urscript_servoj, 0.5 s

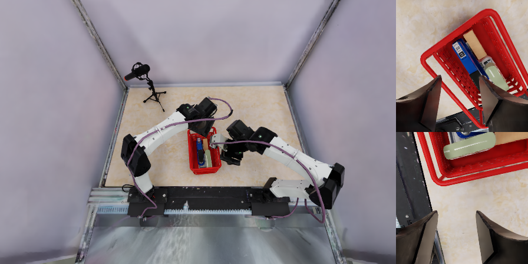R joints 48 68 63 -60 -15 -30, 145 -101 180, 5 49 -87, 99 -14 -2, 55. L joints -47 102 96 -61 -11 -15, 282 33 188, 40 -16 -90, -49 -87 -6, 54. Camera -159 18 973, 49 3 -87, 0 -100 -3
servoj([0.8456, 1.1852, 1.1007, -1.0498, -0.2695, -0.5269]) # right
rq_move(97) # right
servoj([-0.8284, 1.7748, 1.6793, -1.0608, -0.1974, -0.2695]) # left
rq_move(99) # left

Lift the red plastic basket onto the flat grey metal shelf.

servoj([1.0585, 1.3177, 1.1510, -0.8995, -0.2432, -0.4521]) # right
rq_move(96) # right
servoj([-0.7754, 1.7646, 1.6885, -1.0068, -0.0504, -0.0047]) # left
rq_move(98) # left
